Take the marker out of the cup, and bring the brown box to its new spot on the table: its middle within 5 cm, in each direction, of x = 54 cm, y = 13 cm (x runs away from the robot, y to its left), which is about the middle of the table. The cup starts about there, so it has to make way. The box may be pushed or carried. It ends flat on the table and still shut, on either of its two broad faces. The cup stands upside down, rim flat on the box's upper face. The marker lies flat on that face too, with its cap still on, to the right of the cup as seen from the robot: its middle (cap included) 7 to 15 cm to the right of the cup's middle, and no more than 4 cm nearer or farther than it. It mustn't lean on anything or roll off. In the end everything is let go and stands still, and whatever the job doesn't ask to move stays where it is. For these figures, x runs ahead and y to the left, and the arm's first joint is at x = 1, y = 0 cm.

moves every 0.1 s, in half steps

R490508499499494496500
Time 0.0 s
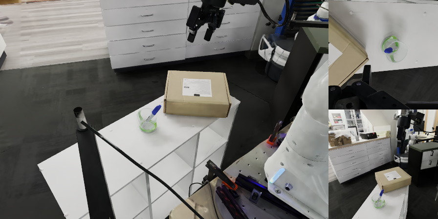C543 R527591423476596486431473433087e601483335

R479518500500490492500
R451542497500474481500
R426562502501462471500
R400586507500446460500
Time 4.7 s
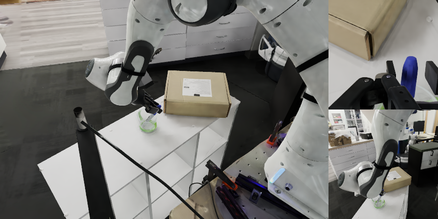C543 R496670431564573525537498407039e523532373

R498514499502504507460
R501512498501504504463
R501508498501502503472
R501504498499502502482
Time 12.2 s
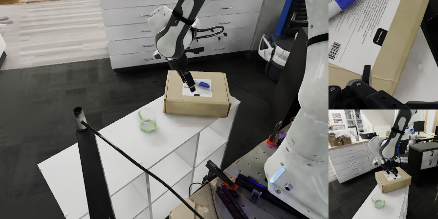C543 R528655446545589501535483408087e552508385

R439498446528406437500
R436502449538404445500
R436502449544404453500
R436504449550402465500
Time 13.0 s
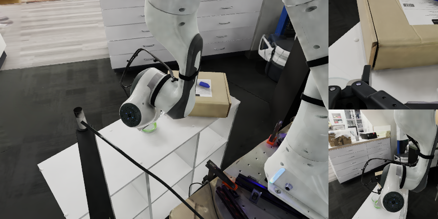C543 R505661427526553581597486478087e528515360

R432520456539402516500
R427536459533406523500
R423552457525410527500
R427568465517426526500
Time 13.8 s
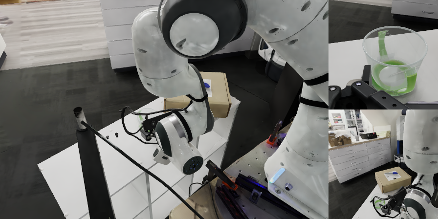C543 R489676418463536586591495542087e515533348

R471514499498494512500
R478502497498496512500
R484498497499496510500
R487498496499496510500
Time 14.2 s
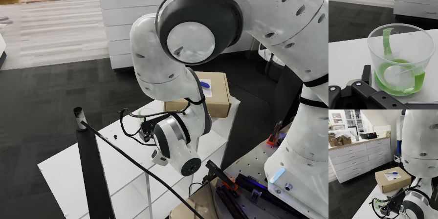C543 R488678418462535585591496542087e514535348

R489498496499496510500
R491498495498496508500
R495500496
hold
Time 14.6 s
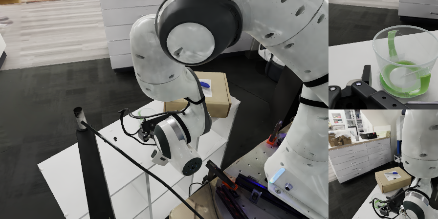C543 R486678418459534585590500544087e514535348

hold
hold
hold
hold
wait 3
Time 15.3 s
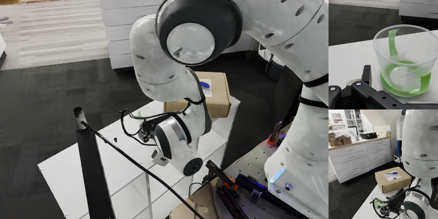C543 R486678418458534584590500544087e514536348

hold
R498506506
R495512511
R488528526
R480544538
R474554549
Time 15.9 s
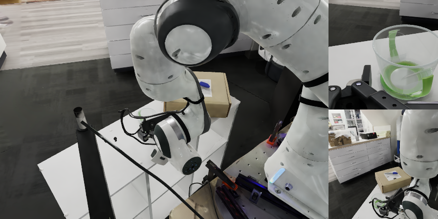C543 R485679420458534584590500544087e514538350

R473562554
R473556552
R474550549
R478540537
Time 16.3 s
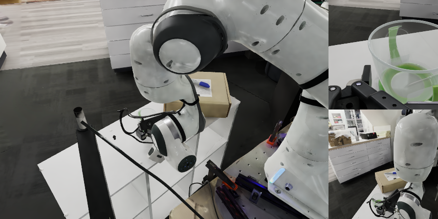C543 R482685427458533585590501544087e512544354

R481532528
R486524517
R490518512
R493514508
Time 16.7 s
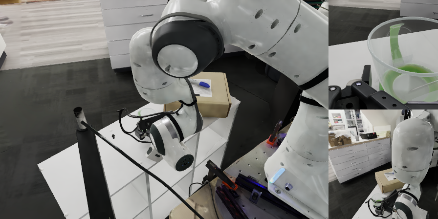C543 R481687429458532585590501544087e512546355

R496512507
R496512507497500495460
R496512507497500495460
R496510507499500496460
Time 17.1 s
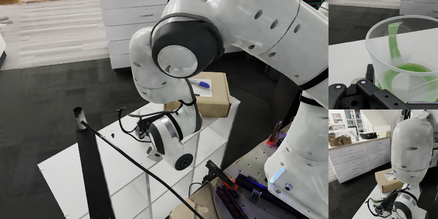C543 R481687429458533585590501544081e512547355

R497508503499500496460
R498508499501500496460
R499508497501500498460
R501508496
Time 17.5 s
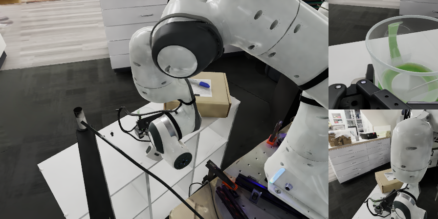C543 R480687430459534585590501544081e512546355

R501508496
R501508496
R501508496
R501496496
R501482496
R504444495
R506408495499502502490
R513372500498514518490
R519348500498524535490
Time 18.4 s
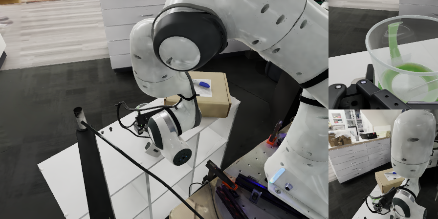C543 R480682431459533585590501543081e513543355

R530352503495540563490
R541364509495554584490
R549386511498562600490
R553408512500564607490
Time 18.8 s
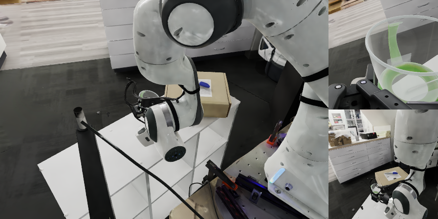C543 R481666433468524592591534523081e517532354

R557420520505564612490
R557428526509564614490
R554432534513562615490
R554438536516560616490
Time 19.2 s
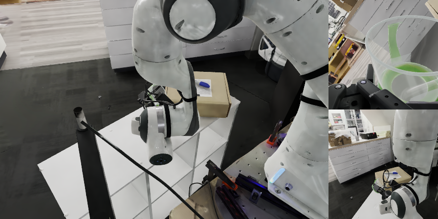C543 R488656437491509599557582497081e517532357

R558444537523560616490
R560452535528560613490
R563458534535558611490
R563462534539558610490
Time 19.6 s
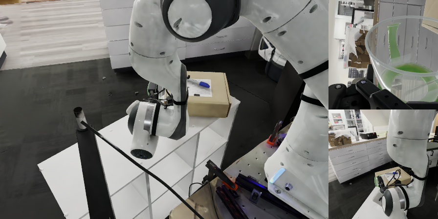C543 R495649444516501599502600499081e517534360

R563466534546558608490
R565468533551558606490
R565470533556558603490
R566474531559558600490
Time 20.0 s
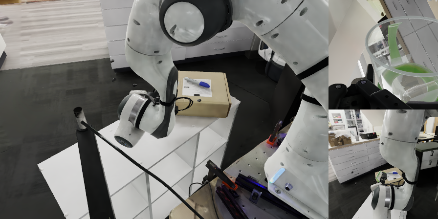C543 R502645450540497592458588521081e517537364

R566476531565560595490
R568478531570562593490
R570482532574562586490
R570486532576562580490
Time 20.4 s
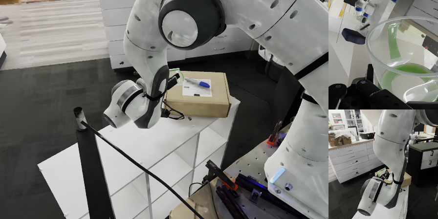C543 R512642458568498574433541562081e518543371

R575502534568556565490
R579516537557550551490
R572536531541536531490
R562550521526526517490
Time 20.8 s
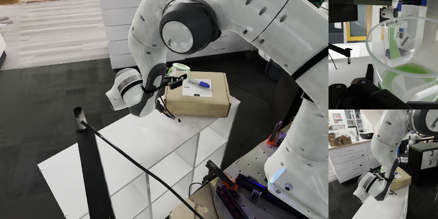C543 R522645466581501559442505581081e519549377

R541558504515518507490
R522558490508512502490
R506548481504510501490e487556488
R498538479502508501490e485548481
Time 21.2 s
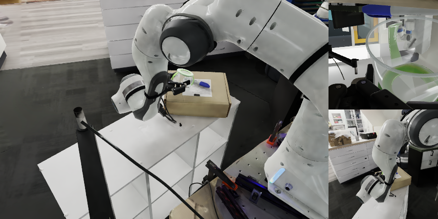C543 R526654468583501556444501583081e519558379

R493526477503508499490
R485518474503506499490
R485518472503508499490
R486522471501508498490
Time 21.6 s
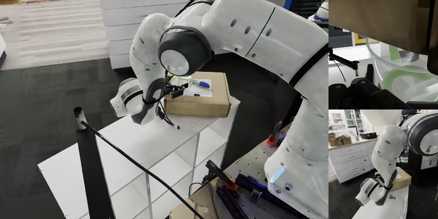C543 R524657467583501556444499583081e518562377

R492526472499508497490
R497530476499508497490
R501528477497508497490e491536481
R507524479496508499490e491532481
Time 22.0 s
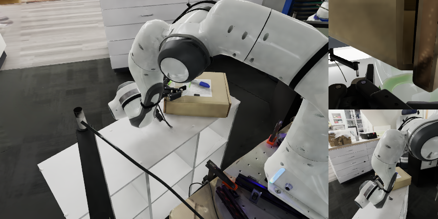C543 R522659466583500556444498583081e517566376

R508520480496508499490
R510518482496508499490
R510516482494508498490
R510516482494508500490
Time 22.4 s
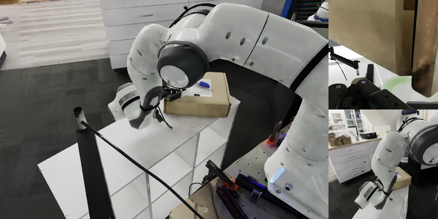C543 R522659466583499556444498583080e517567375

R512516483494508500490
R512516483494508500490
R510516482496508501490
R510516482496506501490
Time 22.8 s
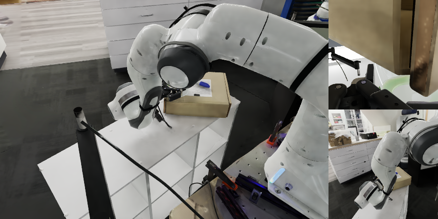C543 R522659466583499555445498583080e517567375

R510516482496506501490
R510516482496506501490
R510516482496506501490
R506512487496506499514
R502508492496506499507
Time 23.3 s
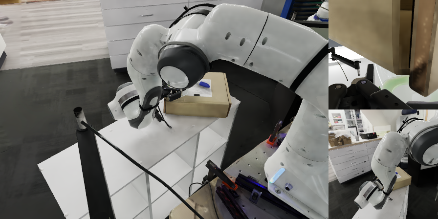C543 R522660466583499555445498583082e517568375

R496500486496506499507
R489490482496506499500
R472474470496506499500
R456460459496506499500
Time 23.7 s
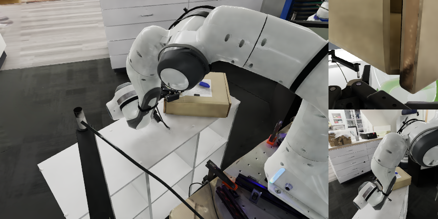C543 R519661465583501555445499583087e516568374

R450432451488510498500e485454468
R454404446480516498500e488426471
R481368461457526503500
R509342478436534510500
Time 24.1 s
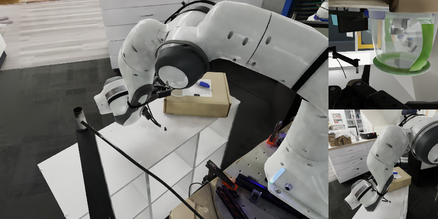C543 R510652462585508552448508585087e516562372

R552334501416542520500
R590336515401546530500
R623364530396542545500
R639394539396536558500
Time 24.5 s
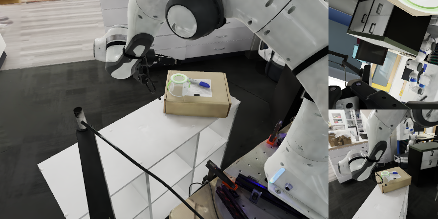C543 R520631470590537523462539584087e526539382

R650434542405526569500
R650464542414518574500
R646500541430510579500
R639524539441506582500
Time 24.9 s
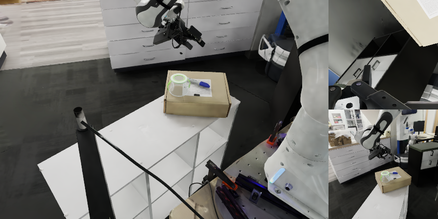C543 R543627484569572493451554569087e548523395

R627550537458500583500
R618564537472498583500e622458533
R606580535488494580500e612466524
R597590532500492575500
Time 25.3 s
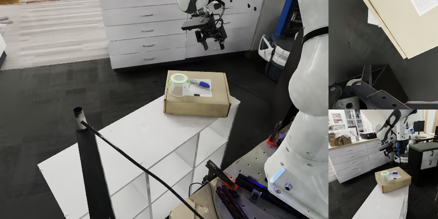C543 R564639497534593485431536562087e567520403

R586602527512492564500
R575614521520492558500
R558620516519494546500
R546624512517496534500
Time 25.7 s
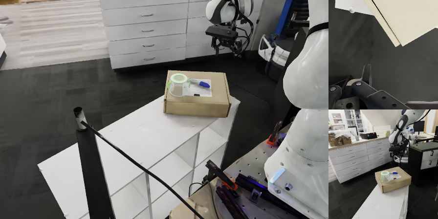C543 R580655505508600497422508562087e580522408

R524600503508498521500
R504576499502498515500
R487540494499498510500
R476514495498498508500
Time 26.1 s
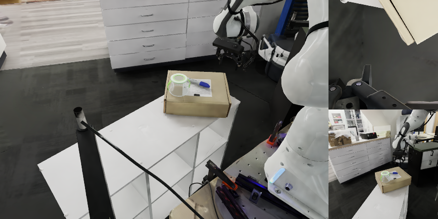C543 R585668506503600501421501562087e586529413

R477498493496500507500
R478492489496500505500
R483494486494500505500
R484496485494500505500
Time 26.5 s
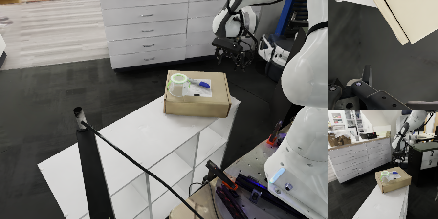C543 R583668507502600502421500562087e586529413

R486496483494500505500
R490496484495500503500
R498496487
R501494490
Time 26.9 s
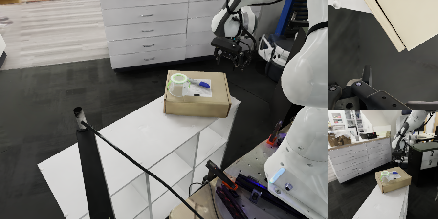C543 R581668506500600501421500562087e585529413

R502494492
R502492494
R499494496
R499496496
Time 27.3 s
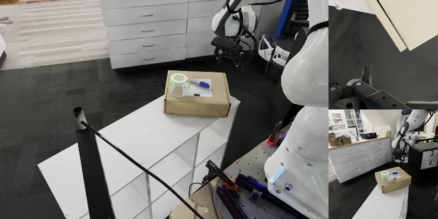C543 R582668506500600500421500562087e586529413

R499498496
hold
hold
hold
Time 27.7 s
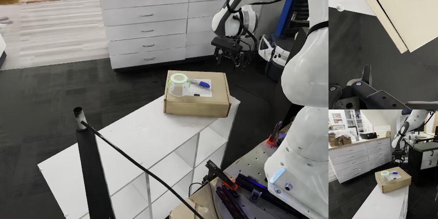C543 R582667505500600499421501562087e586528412

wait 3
R499510504
R499520504500498500500
R494542506500496500500
R491566508500494500500
R482582505502494501500
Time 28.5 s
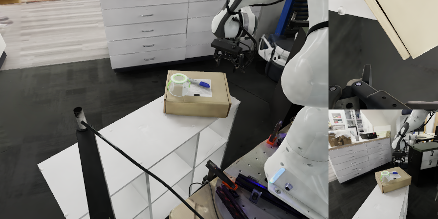C543 R581671503500600498420501560087e585530413

R474592504502494501500
R465580500504494499500
R459564496504496499500
R455542490505496497500
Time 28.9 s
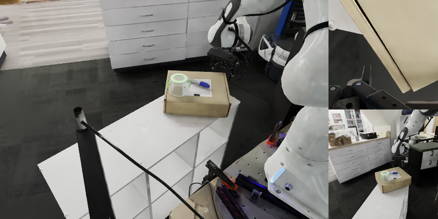C543 R577679500499600497419501559087e585534415

R454524486
R451514474
R449510463
R447504454
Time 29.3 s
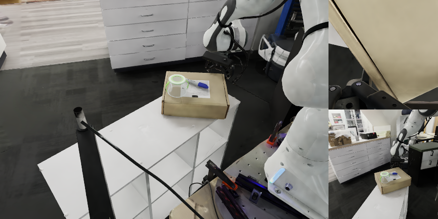C543 R570682498499600499418500557087e581534415

R444500449
R443496447
R443496447
R445494447
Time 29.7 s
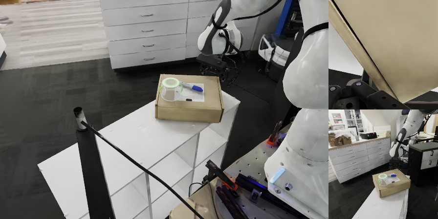C543 R562681491499600499418500557087e577531413

R446492450
R446492450
R446494450e453476477
R446494450e453476475
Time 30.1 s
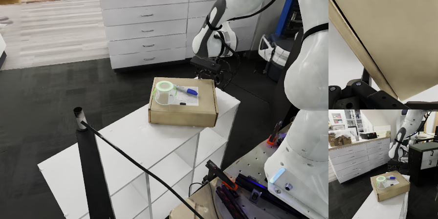C543 R555681485499600498418500557087e573528410

R446494450
R446496450503504497500
R446498450503504497500
R448498451503506499500
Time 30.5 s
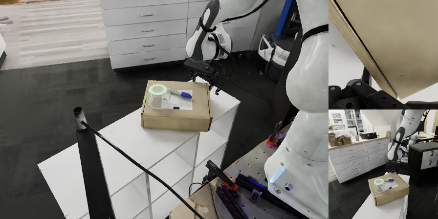C543 R547680478499600499418500557087e568525408

R448496452
R448496452
R445496454
R443496453
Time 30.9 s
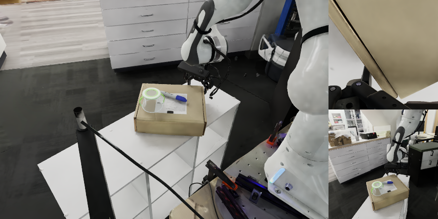C543 R540680471499600498418500557087e564523405

R443496453
R443496453
R443498453
R443496453
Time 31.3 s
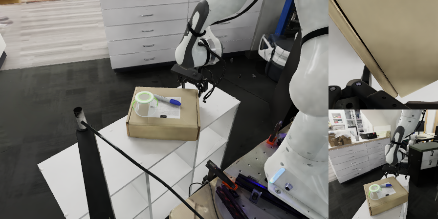C543 R534679465499600498418500557087e561522403

R443496453
R443496455
R443496455
R446498458
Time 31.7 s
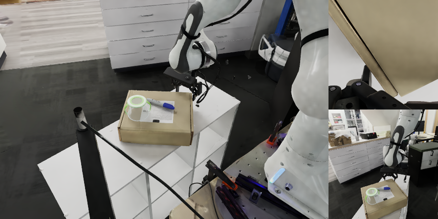C543 R525679458499600498418500557087e556520399

R449498461
R459498471e460496473
R469498478e466498475
R479498487
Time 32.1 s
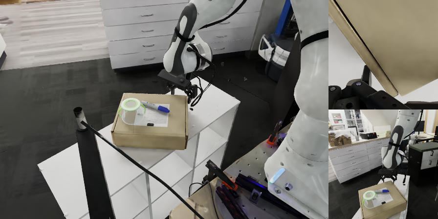C543 R520679453499600498419501558087e553520396

R485498495
R496494505
R503492511
R515466519
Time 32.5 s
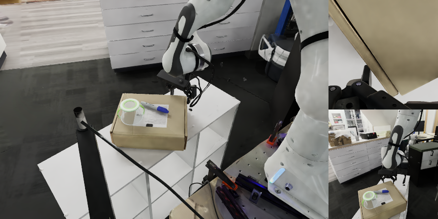C543 R520678453500600498419501558087e552519395

R525442529
R530410532
R531386528
R528394519
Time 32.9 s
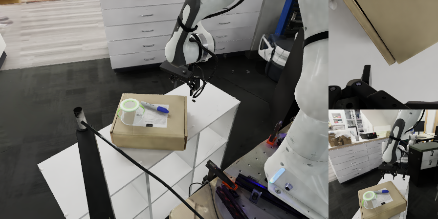C543 R523670457499600500419500559087e555514393

R522408511
R514444502
R509474499
R507494498
